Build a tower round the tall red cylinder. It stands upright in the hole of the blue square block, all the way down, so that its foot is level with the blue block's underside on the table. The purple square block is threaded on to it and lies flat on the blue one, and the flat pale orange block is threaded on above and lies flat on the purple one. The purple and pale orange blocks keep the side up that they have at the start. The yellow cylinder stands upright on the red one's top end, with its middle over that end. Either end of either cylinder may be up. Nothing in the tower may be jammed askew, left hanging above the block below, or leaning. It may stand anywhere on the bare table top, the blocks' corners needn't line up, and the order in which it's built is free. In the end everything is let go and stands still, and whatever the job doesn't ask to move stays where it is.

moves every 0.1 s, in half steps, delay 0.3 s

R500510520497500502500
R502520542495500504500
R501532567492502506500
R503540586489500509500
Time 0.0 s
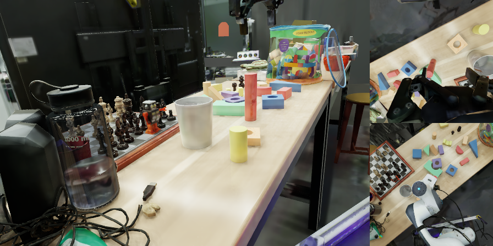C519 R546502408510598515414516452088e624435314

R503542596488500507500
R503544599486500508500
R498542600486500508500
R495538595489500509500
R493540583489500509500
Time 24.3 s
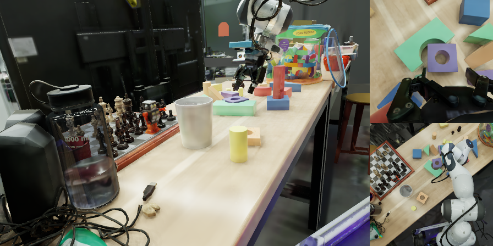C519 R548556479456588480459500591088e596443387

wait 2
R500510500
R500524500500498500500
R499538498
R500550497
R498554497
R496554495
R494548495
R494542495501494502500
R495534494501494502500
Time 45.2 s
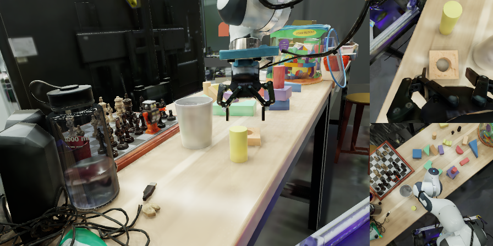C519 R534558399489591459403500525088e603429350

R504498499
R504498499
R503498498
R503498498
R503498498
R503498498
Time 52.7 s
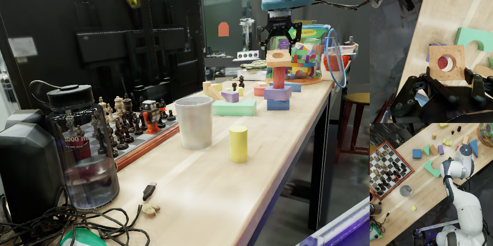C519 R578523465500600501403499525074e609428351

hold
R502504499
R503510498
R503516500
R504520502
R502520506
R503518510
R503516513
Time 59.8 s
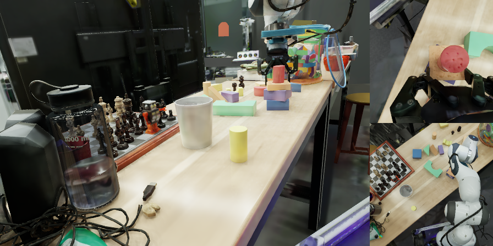C519 R579549467490591459403500525074e601440385

R501500502500500500515
R501500502500500500515
R501500502500500500515
R501500502500500500509
hold
hold
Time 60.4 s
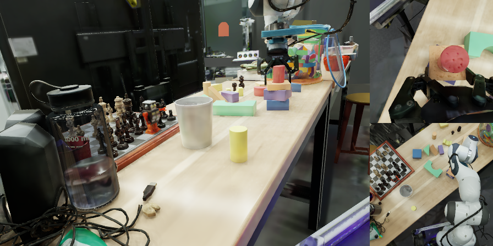C519 R579549467490591459403500525087e601440385

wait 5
R503476508
R505452516
R508410527
R513374533
R500364510502502496500
R487370483508502494500
R473416448508502491500
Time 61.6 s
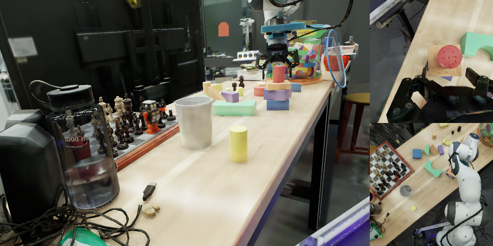C519 R579540470489591460403499524088e601439382

R462456421507502490500
R457492402505502491500
R470508422504504492500
R473516422507504492500
R472514421508506491500
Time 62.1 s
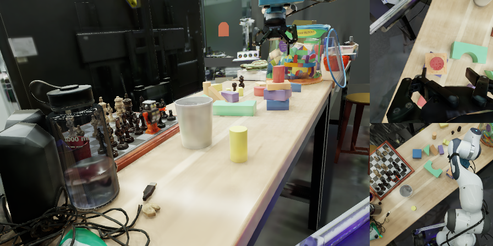C519 R573524464489593465403498523088e603434373

R466514413510506493500
R475508428510504493500
R474508427510504493500
R473508422510506493500
R467510414512506493500
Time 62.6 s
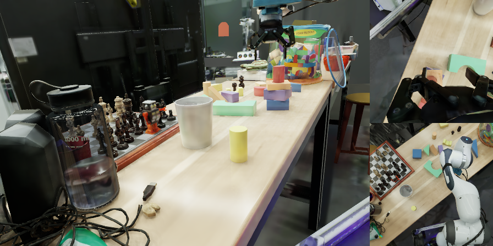C519 R566526451491594468403498523088e605430361

R475508431510504493500
R474506429511504494500
R471506426511506494500
R465508418512506493500
R473506435511506494500
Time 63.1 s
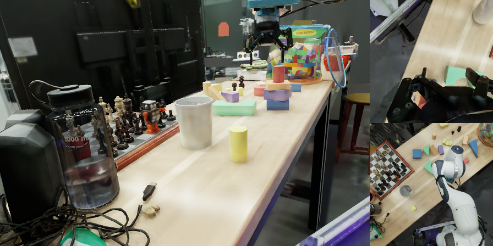C519 R560528438493596472403499523088e608428349

R472506431511506494500
R470506428510506497500
R463508420512506496500
R470504435509506498500
R468502432509506498500
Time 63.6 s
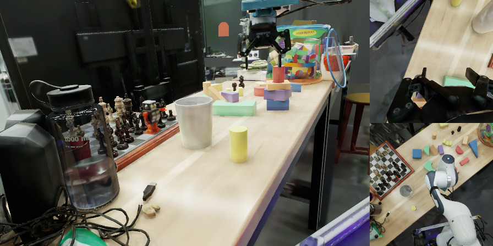C519 R553529426495597478403500523088e611428339

R462502428510506500500
R455506418510506500500
R464504434508506501500
R465504431508506501500
R464502430510508500500
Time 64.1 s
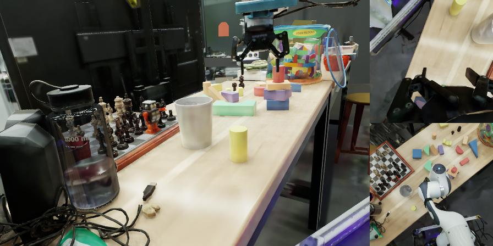C519 R547531413497598483402501522088e614429330

R456504420510508500500
R466502436507506500500
R465502431508506501500
R461502429508506501500
R455504418510506500500
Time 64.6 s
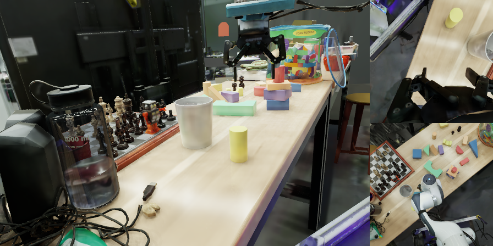C519 R540533400499599488402501522088e618431322

R466502436507506500500
R464502434508506501500
R462504431508506501500
R454506420508506501500
R454514420508506501500
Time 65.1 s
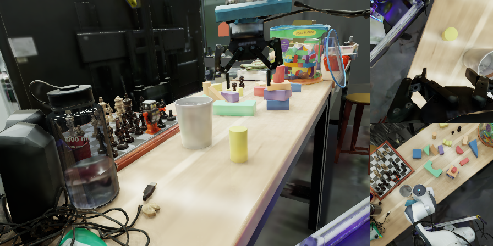C519 R533534388500600493403502522088e621433317

R460520428508506501500
R468522442506506501500
R476518455504506502500
R481520469501506502500
R484522479501506502500
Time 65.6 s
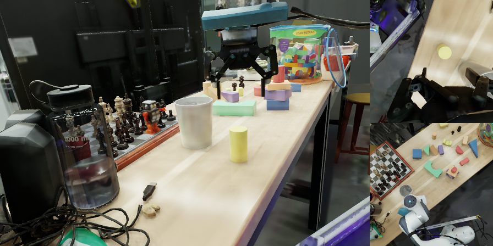C519 R526538375501600499403501522088e622434314

R487522483
R485522484
R485522484
R485516484497504502500
R485516484497504502500
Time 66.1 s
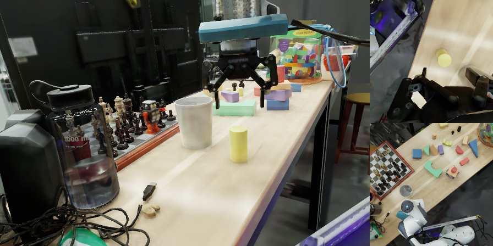C519 R525542373501600502403501523088e622435313

R486516485496504501500
R486516485
R486512485496504501500
R485506487497504502500
R485502487497504502500
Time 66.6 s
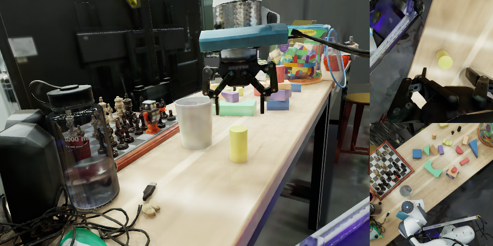C519 R525545372501600502403501523088e621434314

R486500485
R487500487
R489500489
R491500492
R494498495
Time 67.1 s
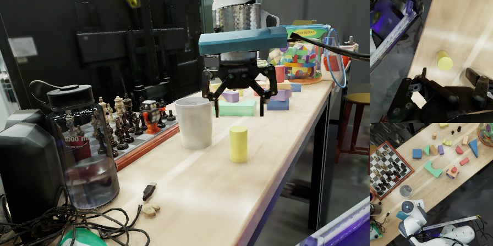C519 R525546372501600501403500524088e620434315

R494498499
R496496501
R496496501
hold
hold
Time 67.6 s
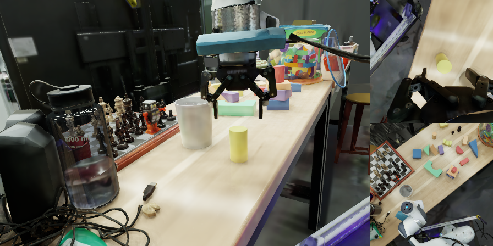C519 R524546371500600500403500525088e620434316

hold
hold
hold
R501514502500500500474
R501528502500500500474
R500542503500500500477
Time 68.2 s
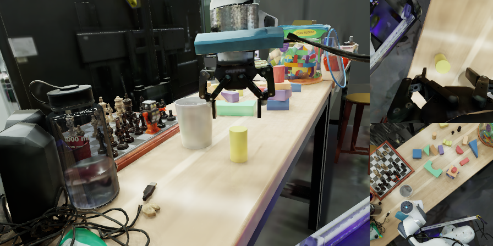C519 R523546370500600500403500525088e619433316

R502552503500500500486
R505556504502502499495
R505554504
R506548505
R508544507
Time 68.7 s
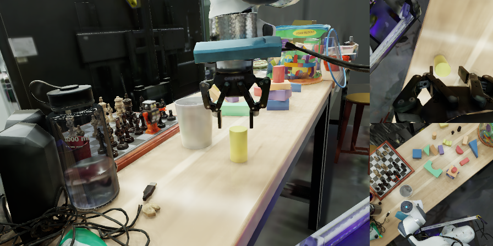C519 R523551370500600499403500525062e617432319

R509534508
R509524508
R507516510503500500460
R507510510503500500460
R509508508503500500460
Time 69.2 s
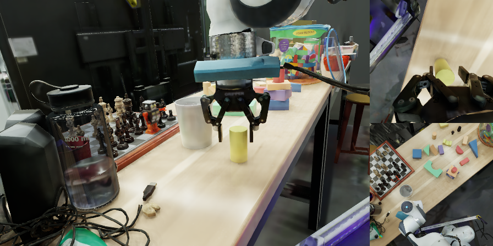C519 R522558370500600499403501525062e613431323

R509506508503500500460
R509506508503500500460
R508504507503500500465
R506504505503498500465
R507502502503498500465
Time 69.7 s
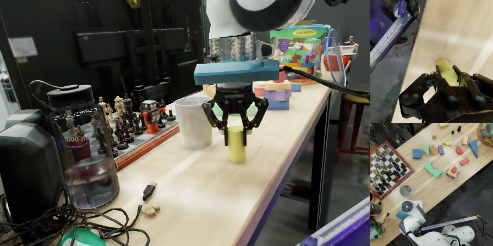C519 R522558370500600499403501525036e612431323

R507502502
R507502502
R507502502
R507502502
R506476501
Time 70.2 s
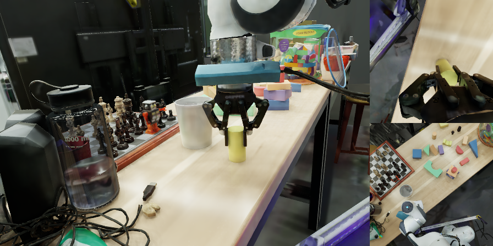C519 R523559370500600500403500525036e612431322

R507450500
R506404498
R500362497
R507340515
R517336532
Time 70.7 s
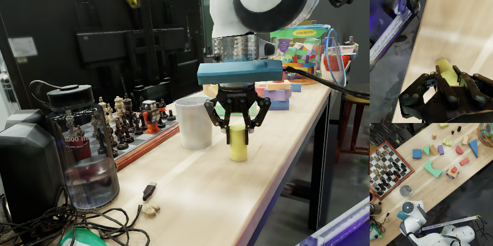C519 R524556371501600501403501526036e615432319

R531374554
R542412568
R547442577
R534462557
R533464560496498495490
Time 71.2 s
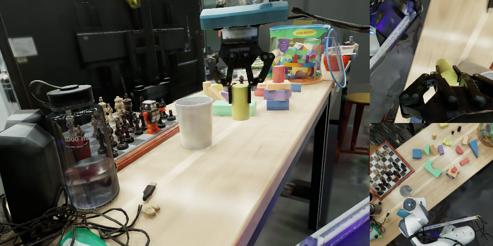C519 R528533378498600501403498526035e624436311

R534462564496498495490
R540458575
R531462560
R530464562
R534464567496496495490
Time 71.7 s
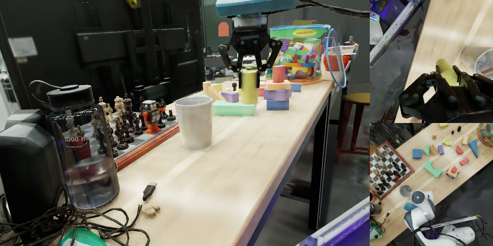C519 R536530391499600501403498526035e624436310

R540462578496496495490
R529466564496498495490
R531468567496498495490
R535466572496498495490
R541464582496498495490
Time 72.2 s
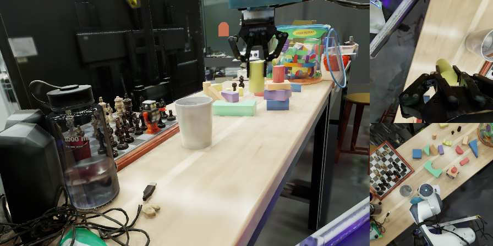C519 R543526403498600502403498526035e622435312

R531468567495498496490
R534470570494498495490
R537470575495498494490
R543466586495498494490
R534470570495498494490
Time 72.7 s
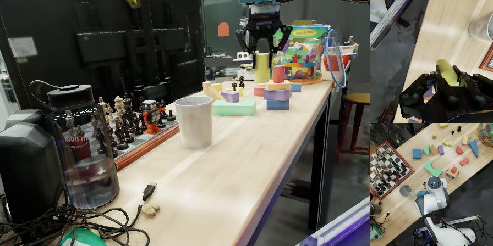C519 R550523414498600502403497526035e619434316

R536470573494498495490
R540470578494498495490
R547468587495500494490
R538474572495500494490
R537474575495500494490
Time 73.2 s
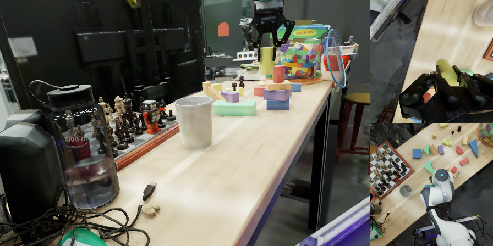C519 R557520426498600502403498525035e617431321

R541474580495498494490
R548470589495498494490
R542474574494498495490
R541476577494500495490
R545474582495500494490
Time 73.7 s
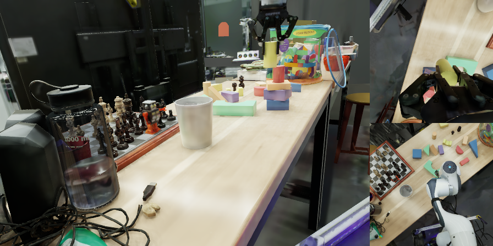C519 R564516438498600502403497525035e614430328

R549472591495500494490
R540478572495500494490
R539482571495500494490
R538486566495498494490
R537488565495498494490
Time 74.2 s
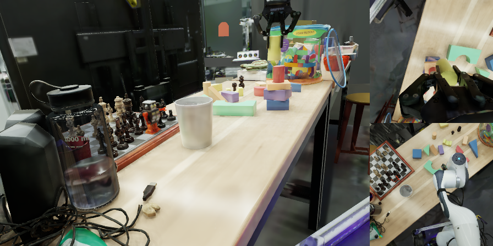C519 R571513450497600502403497526035e612429336

R534488557494500492490
R528500546494500492490
R524508537494500492490
R520514530495500494490
R519514528497500492490
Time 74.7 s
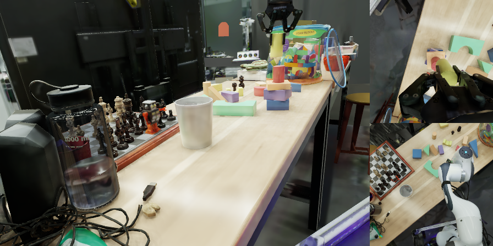C519 R575512459497600502403497525035e611428342

R519514528498500494490
R516508528500500493490
R515508526
R512510526
R511510524
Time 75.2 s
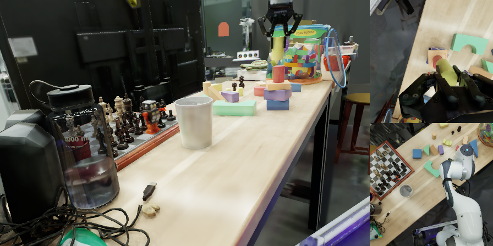C519 R576515460498600500403498525035e610428346

R511508521
R513506520
R512504519
R512502519
R512502519
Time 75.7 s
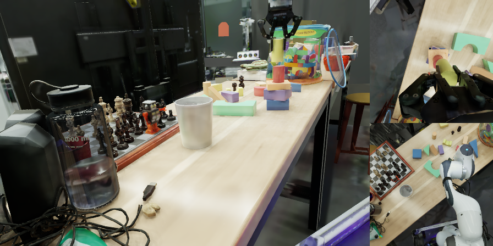C519 R576516461498600500403498525035e610428347

R509500515
R504498515
R500498510
R496498505
R494498499
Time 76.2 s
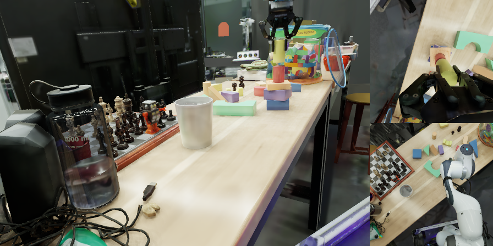C519 R578517463500600500403500525035e609428348

R495498496
R498498494
R501498494
R502498496
R502498496
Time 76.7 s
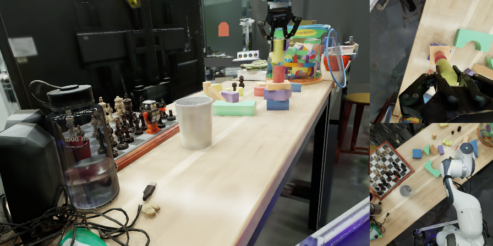C519 R578517464501600500403500525035e609428349

R501498494
R501498494
R501498494
R500498497
hold
hold
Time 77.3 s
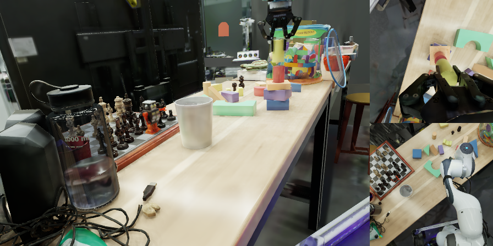C519 R578517464501600500403501525035e609428349

R498498491
R498498484
R499504486
R499512488
R500514490
R501520492
R501522494
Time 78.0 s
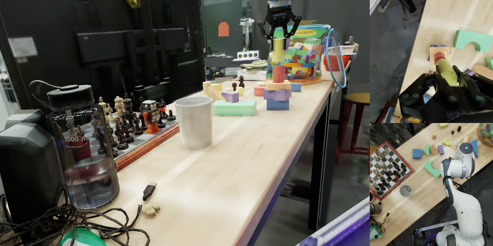C519 R578516463501600500403501525035e609428349

R501522494
R500522497
R500518500
R500516503
R500514503
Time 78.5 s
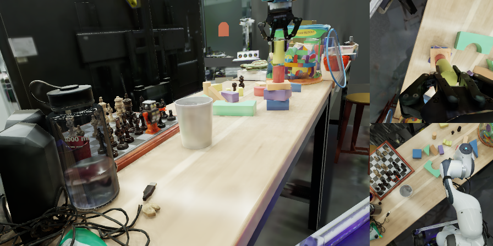C519 R578518461501600498403502525035e609428349

R500512503
R498512504
R498512504
R500510503
R500506500
hold
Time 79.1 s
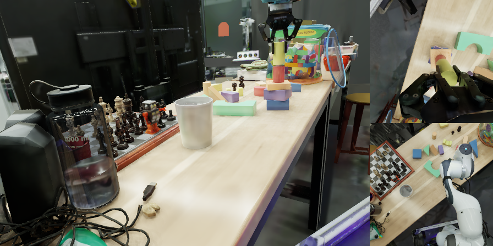C519 R578519462501600499403501525035e609428349

hold
hold
hold
R502498499500500500525
R500500500500500500525
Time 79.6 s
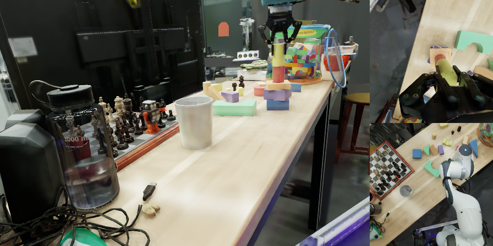C519 R578520462501600500403501525035e609428348

R500500500500500500525
R500500500500500500518
R500500500500500500510
hold
hold
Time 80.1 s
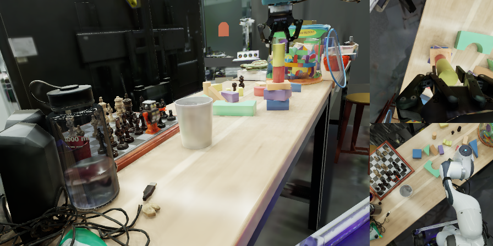C519 R578520462501600500403501525059e610428348

hold
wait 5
R500480500498500501527
R500458500498500501527
R500430500498500501525
R499408498498498501516
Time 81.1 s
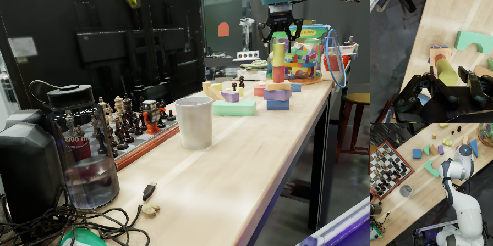C519 R578520462501600500403501525063e610428347

R499408498497498500508
R499416498
R499440498
R498458501494498499500
R500476503494500499500
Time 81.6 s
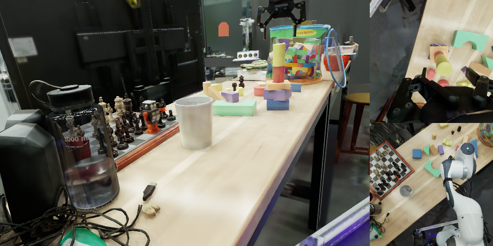C519 R578507462500600502403499525088e611428345

R500486503494500499500
R498492501494500499500
R498494501494498499500
R498494501494498499500
R497494502494498499500
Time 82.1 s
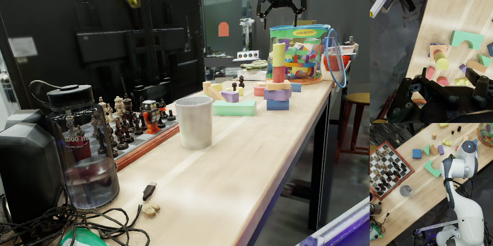C519 R578502462500600503403499526088e611428344

R498498504
R496502505
R496504505
R497502502
hold
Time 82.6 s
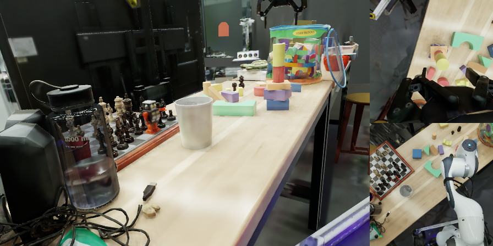C519 R578501461501600500403500526088e610428345

hold
hold
hold
hold
hold
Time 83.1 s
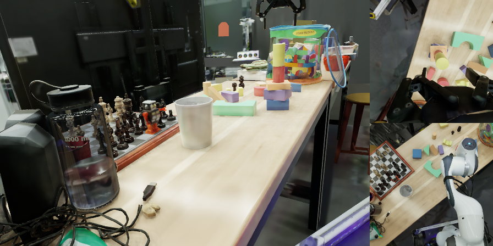C519 R578501462501600500403501525088e610428346

hold
hold
hold
hold
hold
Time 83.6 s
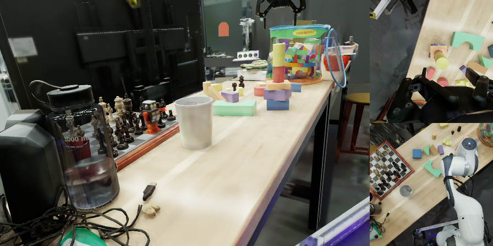C519 R578501462501600500403501525088e610428346

hold
hold
hold
hold
hold
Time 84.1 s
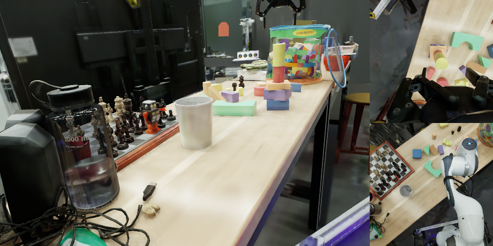C519 R578501462500600500403500525088e610428346

hold
hold
hold
